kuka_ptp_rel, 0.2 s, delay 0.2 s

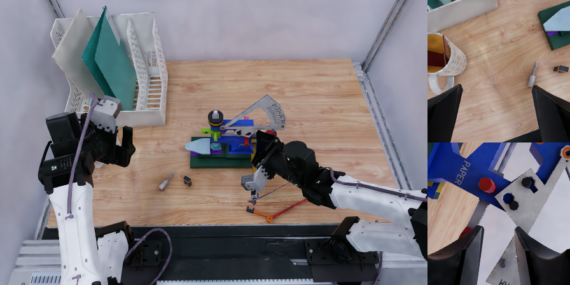R joints 45 65 24 18 5 -106, 287 -89 156, 71 58 -40, 10 47 87, 34. L joints 16 44 56 -51 28 24, 229 301 240, 78 -26 -57, -34 -94 -4, 76. Camera -200 51 920, 53 0 -85, -1 -100 -1

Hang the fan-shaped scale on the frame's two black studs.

R: PTP_REL {A1 -0.25, A2 -0.27, A3 -0.04, A4 0.86, A5 -0.27, A6 -0.03}
R: GRIP(35.0)
